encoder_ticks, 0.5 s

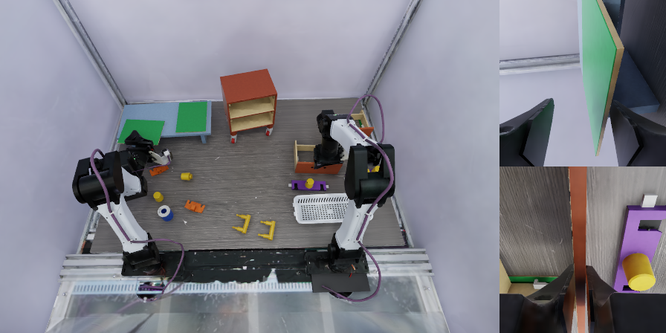R joints 2 109 80 -61 10 96, 349 -281 58, 0 -17 -98, -100 5 0, 8. L joints 17 113 33 72 20 93, 456 414 105, 99 -6 -13, -13 1 -99, 55. Camera -164 -24 929, 51 0 -86, -1 -100 -1
2072,3288,2954,1349,2163,3143,8,2236,3333,2422,2870,2276,3110,55

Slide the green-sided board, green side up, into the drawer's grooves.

2072,3288,2954,1349,2163,3143,0,2255,3327,2409,2873,2311,3116,0
